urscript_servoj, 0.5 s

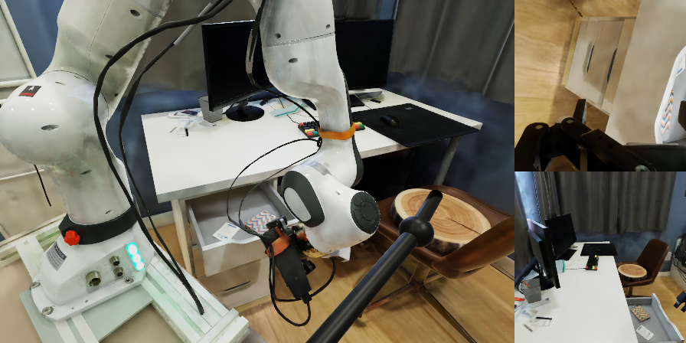R joints -36 36 -7 -134 52 133 -84, 308 -183 -54, 9 60 -79, 9 79 61, 88. Camera -121 -514 523, 62 58 -52, 68 -73 0
servoj([-0.6328, 0.6297, -0.1302, -2.3443, 0.9112, 2.3262, -1.4628])
rq_move(1)

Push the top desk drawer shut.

servoj([-0.6975, 0.9349, -0.0233, -2.1493, 1.0441, 2.3123, -1.5170])
rq_move(0)
